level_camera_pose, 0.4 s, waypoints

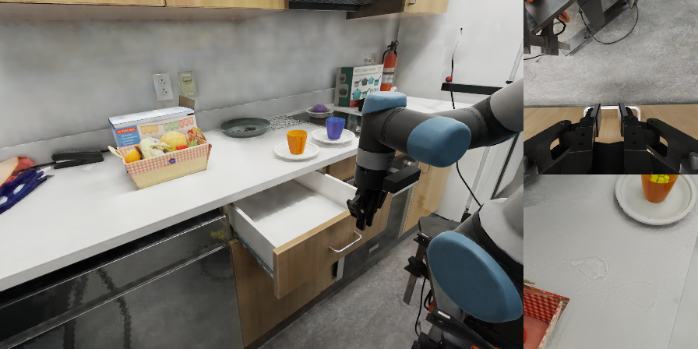R 234 400 511, 0 100 0, -83 0 -56, 21. Camera 583, -2 45 89, 100 5 0
R558600378500600500417500444021

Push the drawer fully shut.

R558619378499600499417498444021
